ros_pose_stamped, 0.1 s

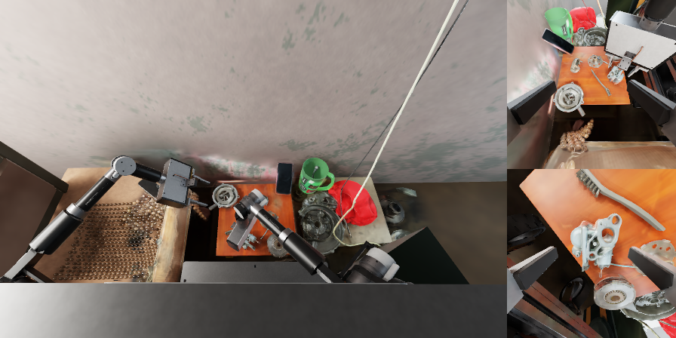R 382 42 82, -1 -1 -100, 87 -49 -1, 81. L 496 188 266, 1 -71 -70, -100 -1 0, 82. Base. Camera 146 0 1011, 52 1 -85, 0 -100 -1
right_pose: {position: {x: 0.3820, y: 0.0425, z: 0.0823}, orientation: {x: 0.863, y: 0.505, z: -0.007, w: 0.001}}
right_gripper: {position: 0.0810}
left_pose: {position: {x: 0.4959, y: 0.1885, z: 0.2662}, orientation: {x: 0.656, y: -0.649, z: 0.275, w: 0.270}}
left_gripper: {position: 0.0818}
base: {forward: 0.0000, left: 0.0000, turn_left: 0.000}

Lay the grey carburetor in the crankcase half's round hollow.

right_pose: {position: {x: 0.3812, y: 0.0484, z: 0.0736}, orientation: {x: 0.862, y: 0.507, z: -0.005, w: -0.003}}
right_gripper: {position: 0.0820}
left_pose: {position: {x: 0.4957, y: 0.1883, z: 0.2660}, orientation: {x: 0.656, y: -0.650, z: 0.275, w: 0.269}}
base: {forward: -0.0001, left: 0.0000, turn_left: 0.001}
